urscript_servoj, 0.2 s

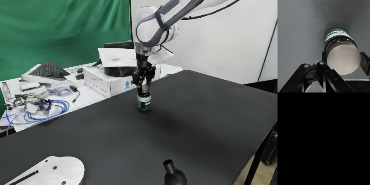R joints 5 41 0 -87 0 129 2, 711 60 116, 0 0 -100, -5 100 0, 54. Camera 198 621 463, 63 -64 -44, -72 -70 0
servoj([0.0813, 0.7185, 0.0034, -1.5138, 0.0010, 2.2454, 0.0301])
rq_move(91)

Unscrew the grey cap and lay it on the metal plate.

servoj([0.0823, 0.7305, 0.0031, -1.4976, 0.0008, 2.2417, 0.0317])
rq_move(213)
